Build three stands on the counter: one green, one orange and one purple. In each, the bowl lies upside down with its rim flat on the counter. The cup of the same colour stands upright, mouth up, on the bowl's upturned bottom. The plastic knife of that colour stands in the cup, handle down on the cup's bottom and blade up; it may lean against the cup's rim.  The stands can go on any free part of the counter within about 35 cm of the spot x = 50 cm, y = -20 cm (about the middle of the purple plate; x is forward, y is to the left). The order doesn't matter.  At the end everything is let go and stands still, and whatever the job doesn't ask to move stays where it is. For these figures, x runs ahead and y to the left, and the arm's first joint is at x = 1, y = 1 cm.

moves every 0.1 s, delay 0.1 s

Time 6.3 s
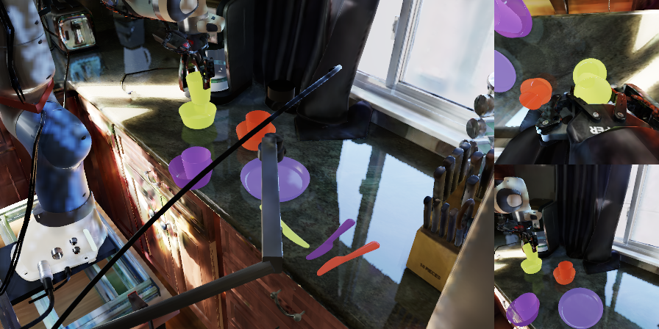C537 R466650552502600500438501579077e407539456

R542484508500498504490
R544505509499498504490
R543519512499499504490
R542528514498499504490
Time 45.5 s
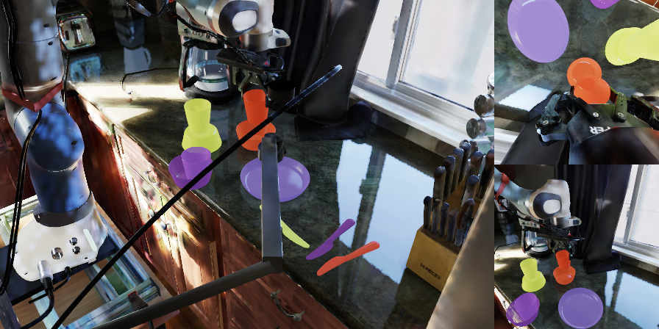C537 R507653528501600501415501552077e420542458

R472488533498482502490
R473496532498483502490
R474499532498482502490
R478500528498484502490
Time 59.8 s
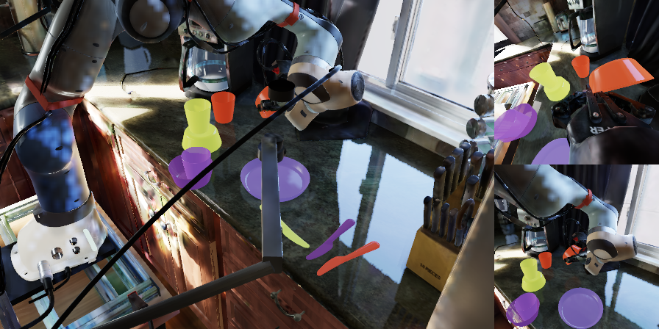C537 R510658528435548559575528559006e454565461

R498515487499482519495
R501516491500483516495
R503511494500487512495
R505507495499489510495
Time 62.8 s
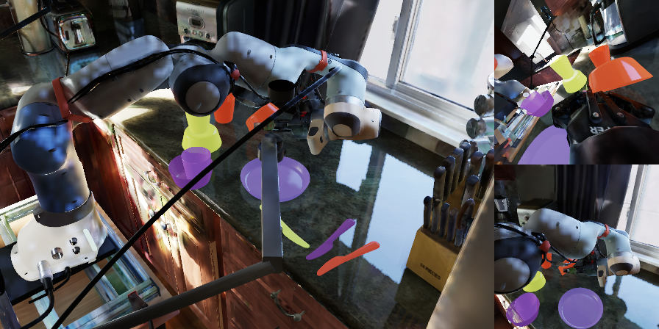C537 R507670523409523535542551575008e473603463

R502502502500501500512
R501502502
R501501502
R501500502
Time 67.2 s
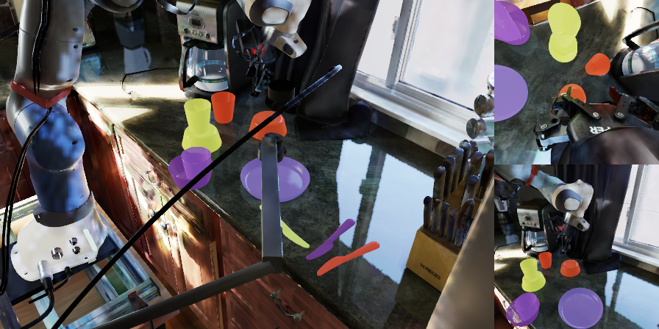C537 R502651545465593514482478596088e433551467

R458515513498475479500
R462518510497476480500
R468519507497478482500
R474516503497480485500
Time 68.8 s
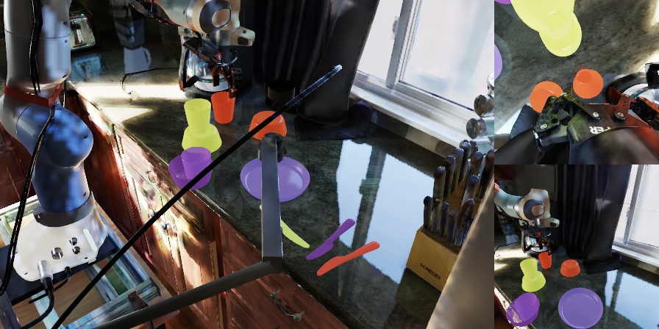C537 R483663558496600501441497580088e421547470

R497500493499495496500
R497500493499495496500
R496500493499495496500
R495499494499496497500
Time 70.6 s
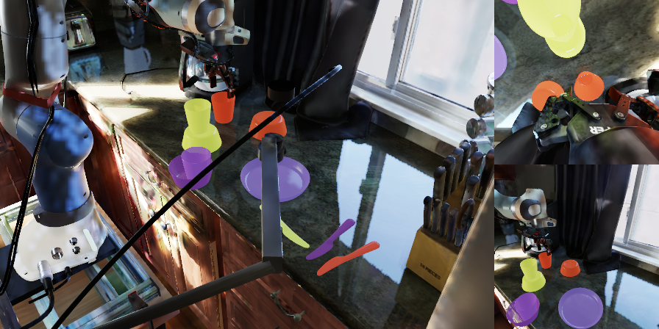C537 R482663556500600499437500577088e419545468

R502500502
R502500502
R502499502
R502499502
R502499502
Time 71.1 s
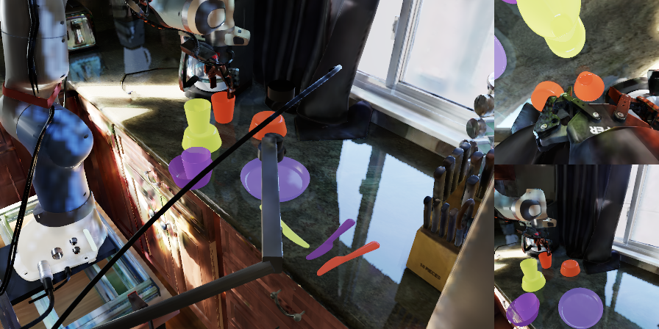C537 R482663556500600499437500577088e419546468

hold
hold
hold
hold
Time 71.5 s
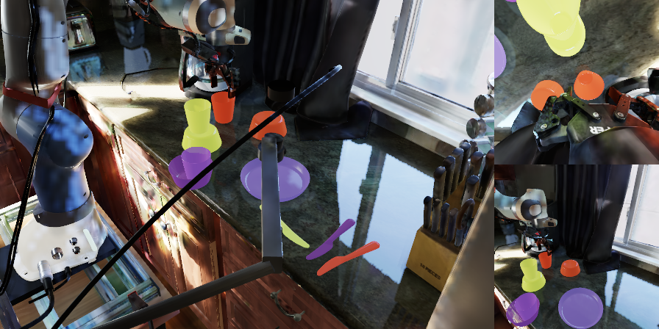C537 R482663557500600499437500578088e420546469

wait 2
R500508500
R500516501
R500525502
R501532502
R500525500
R499516498
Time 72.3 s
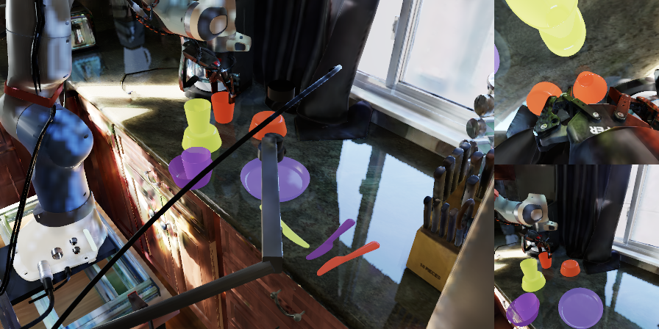C537 R482669557499600499437500578088e422547471

R499506497501500499460
R498500497501500499460
R498499497501500499460
R498499497501500499460
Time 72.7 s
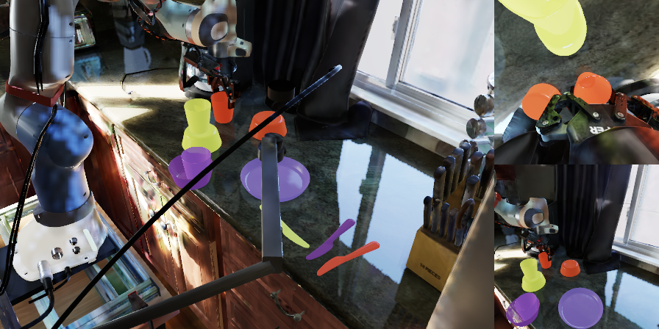C537 R482673558499600499437500578077e423549473

R498499497501500499460
R498499496501500499460
R497499496
R497499496
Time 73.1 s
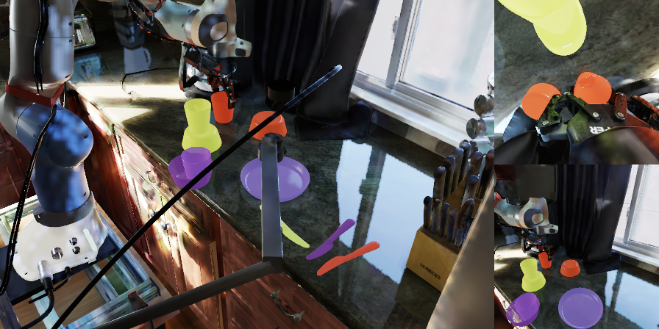C537 R483673558499600500437500578077e423548472

R498499497
R499499498
R500482499
R501466500
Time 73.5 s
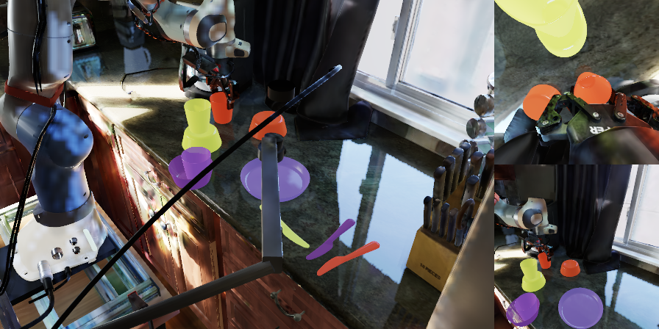C537 R482672557499600500437500578077e422548471

R515451494
R529441487
R540449482
R545462481
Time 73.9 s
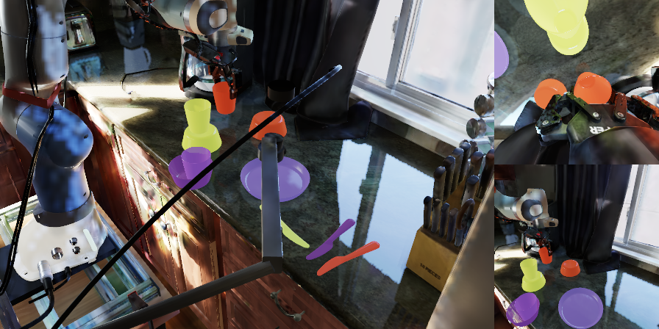C537 R486660555501600501437500578077e420545467

R545475482499499503490
R532487490499499504490
R532492492499499504490
R535496493500499504490
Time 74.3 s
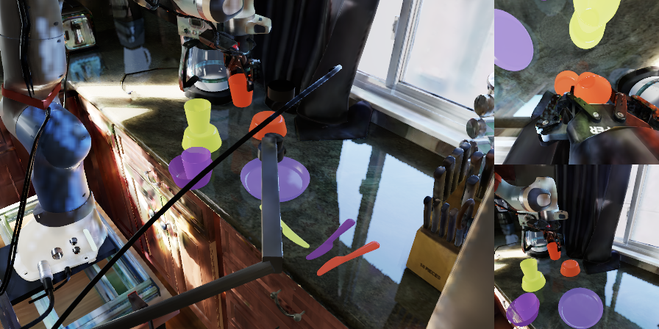C537 R499652547503600500438502578077e420544464

R539498493500499504490
R535500495500499504490
R529507498500499504490
R522512502500499504490
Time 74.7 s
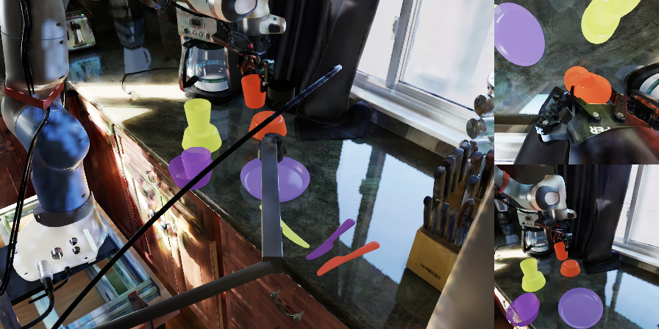C537 R509650542503600499438502578077e423545464

R518515504501499505490
R516515505501499504490
R515513505501500504490
R514511506502500503490
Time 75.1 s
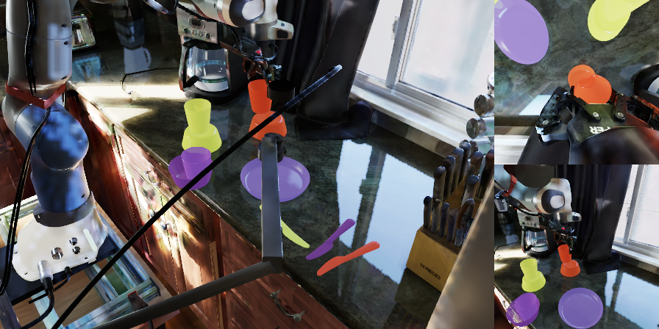C537 R513654540502600498437503578077e426547466

R513509507502500503490
R513509508502499503490
R513509508502499502490
R513509508503499502490
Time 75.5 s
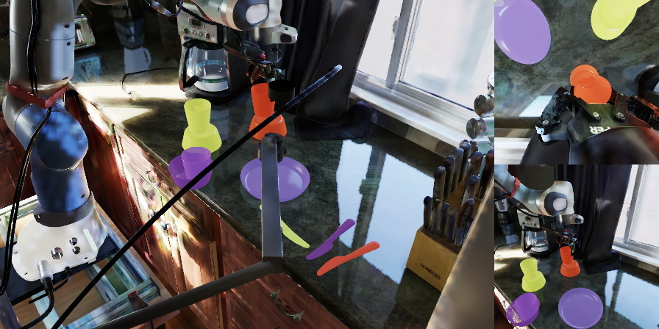C537 R515656539501600498437503578077e428548467

R511507509503499502490
R509505509503500502490
R508503510502500503490
R507502510502500503490
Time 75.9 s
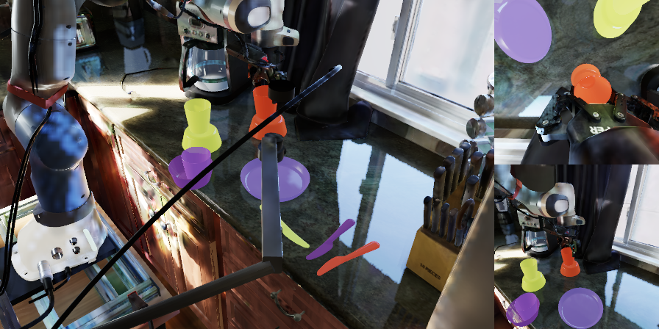C537 R516657539501600498437503578077e429549467

R507503510502500503490
R506503509502500503490
R505503507
R503502505
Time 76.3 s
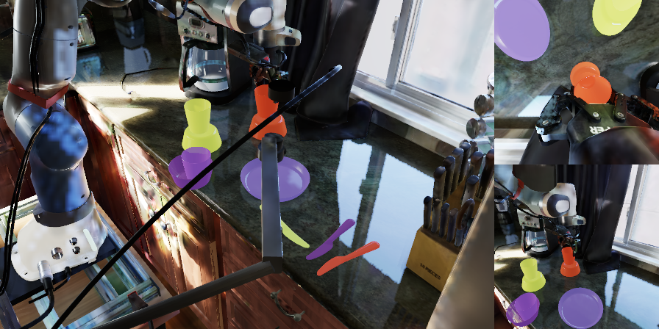C537 R517658540501600500438501578077e430550468

R500501503
R498499502
R497498500
R497498499
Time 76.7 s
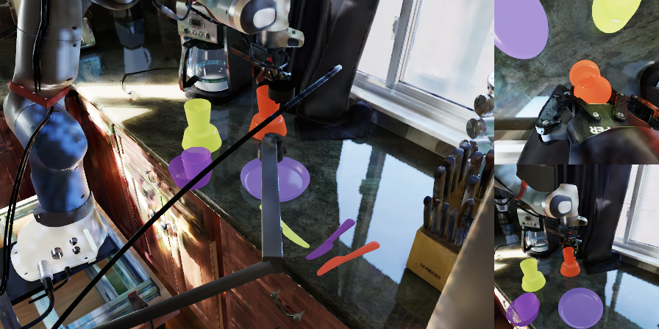C537 R518658541499600500437500578077e432551469

R498499498
R498499498
R499499498
R498499498
R498499498
R498499498
R498499498
R498499498
R498499498
R498499498
R499500499
hold
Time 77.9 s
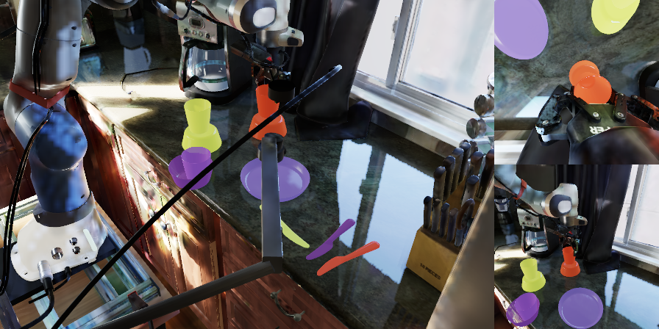C537 R518658541499600500437499578077e431551469

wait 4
R502501502
R504502503
R504507503
R504511503
R504511503500500499514
R505510503500500499511
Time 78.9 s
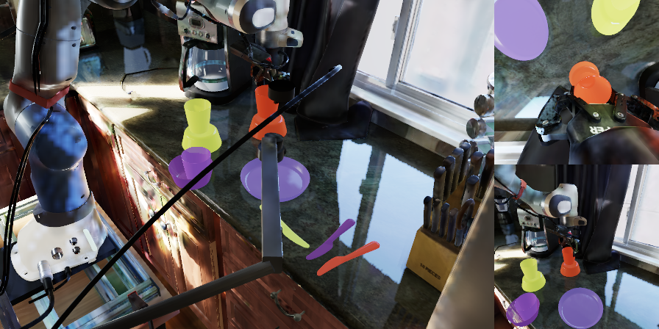C537 R517658541498600499437499578077e431550469

R506508504501500499511
R506507505501500498506
R507506505
R506506504
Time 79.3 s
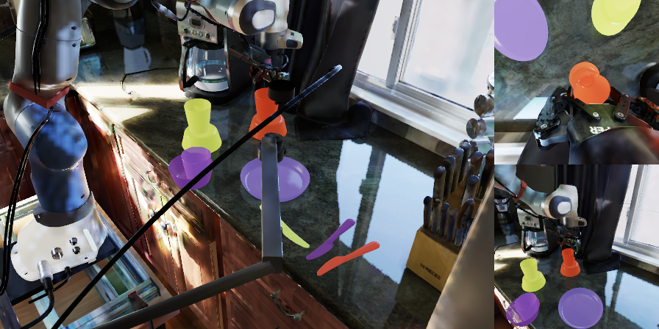C537 R517659541498600499437499578088e431551469

R505506503
R504504502
R503502502
R502500501
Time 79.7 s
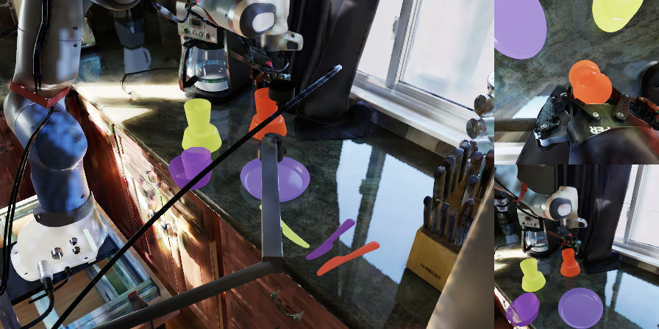C537 R518661542499600500437499578088e432551469

R502499501
R501491500
R501484500
R501470500
R499458498
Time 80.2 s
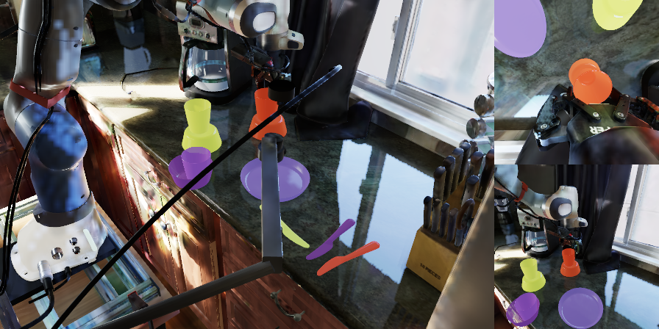C537 R519660542500600501437499578088e432551469

R487460485497500503500
R477466472496500504500
R468476461495500505500
R472486465496499504500
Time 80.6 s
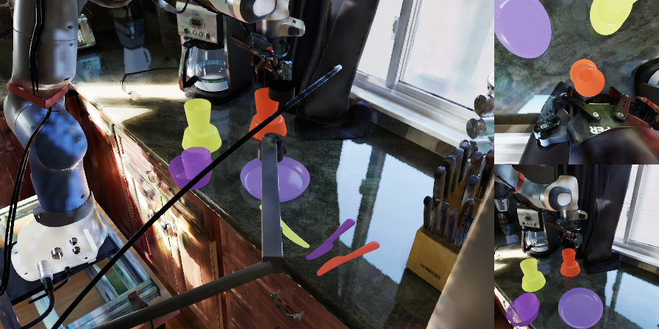C537 R518650541499600500437499578088e429549467

R469494461496499505500
R466499458495499505500
R462502453495499505500
R468500459496499504500
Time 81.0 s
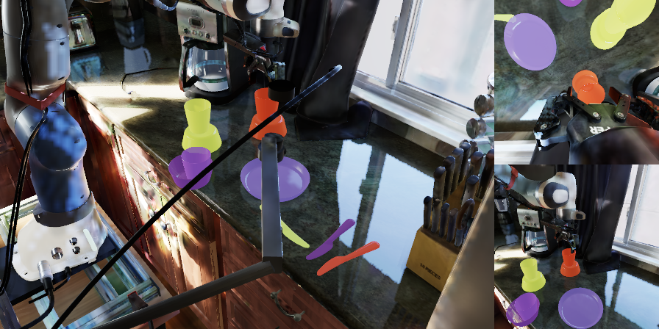C537 R510649531495600496438499579088e424545462

R466500458496498504500
R465501456496498505500
R462502453496498505500
R468501460497499504500
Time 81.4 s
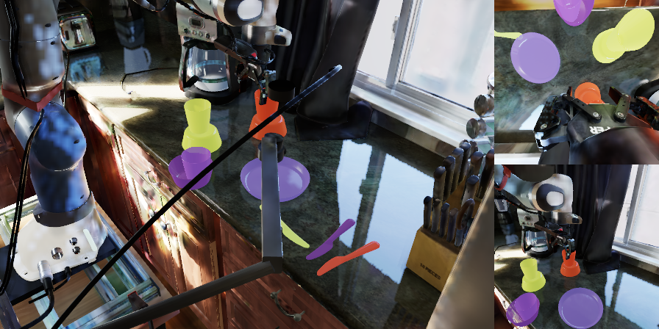C537 R504651523491599494438499578088e420543458

R467501459497499504500
R465502457496499504500
R463503454496498505500
R468502461497498504500
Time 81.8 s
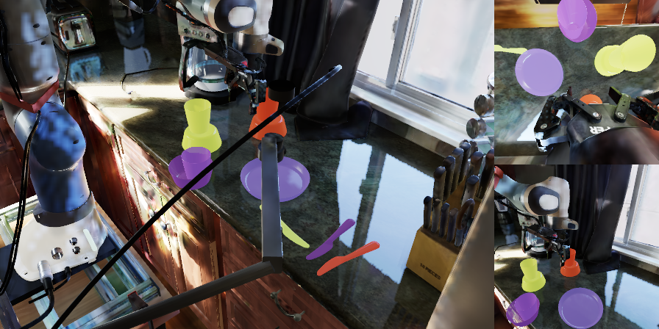C537 R496654512487599490438500578088e415540453

R468502460497499504500
R466502458497499504500
R463504455496499504500
R469501462497498504500
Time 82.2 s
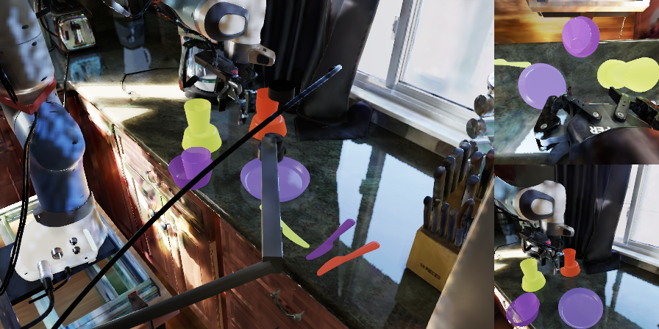C537 R489656504484598488438500579088e411539449

R468502461497498503500
R467502460498499503500
R465504457498499503500
R469502462499499502500
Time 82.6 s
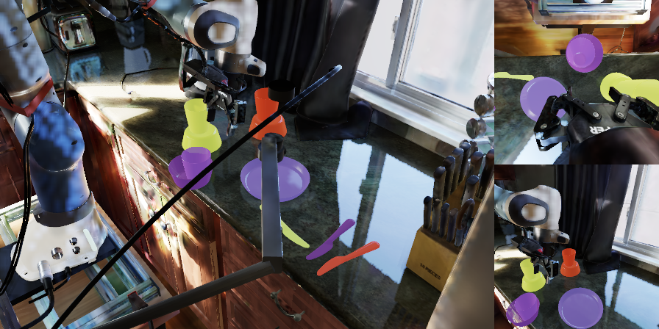C537 R482659494481597485438500578088e406538445

R472501466
R476500470
R479500474
R482500477
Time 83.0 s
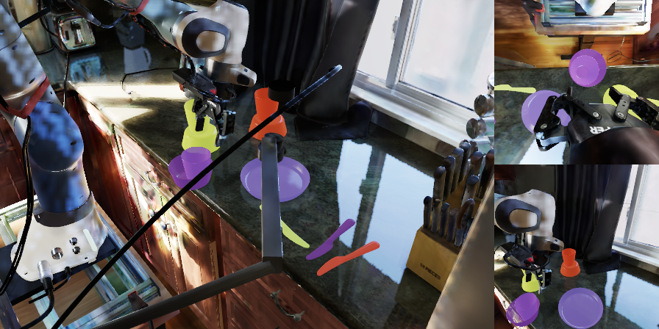C537 R475661486479596483438500578088e401537441

R485500480
R487500483
R489500485
R490500486
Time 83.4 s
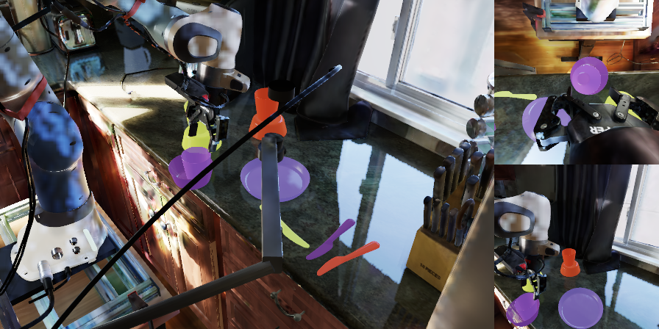C537 R471662482478596483438500578088e397537438

R491500486
R492500487
R493499489
R495498491
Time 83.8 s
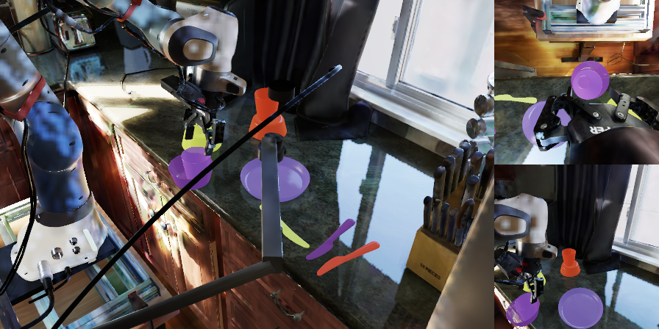C537 R469662479478596483438500578088e395537436

R497497493
R498497494
R498497494
R498497495
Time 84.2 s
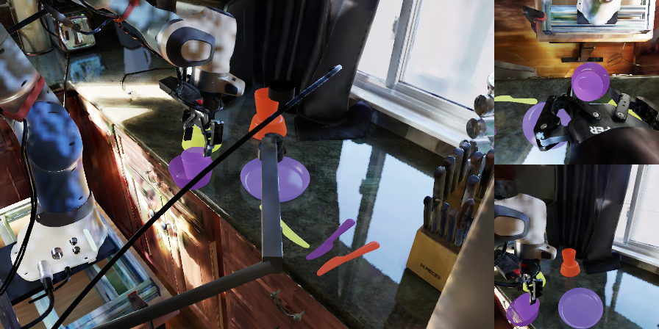C537 R469662478479596483438500578088e394537435

R498498496
R499499498
hold
hold
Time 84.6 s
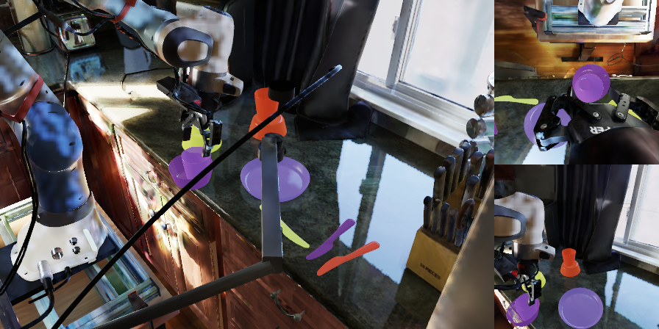C537 R468662477480597484437500578088e392537434

hold
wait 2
R501510501
R502519502
R502528502
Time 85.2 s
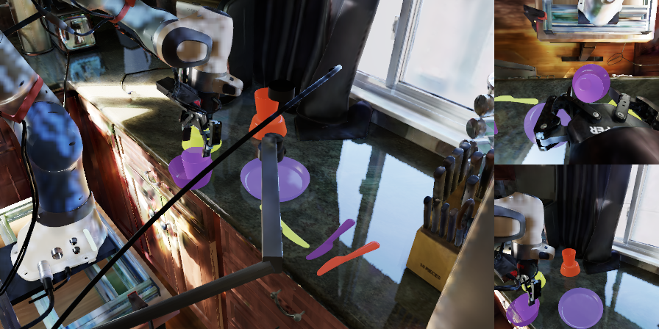C537 R468662477480597485437500578088e392537434

R501535501
R500528500
R499518499
R500508499499500502460
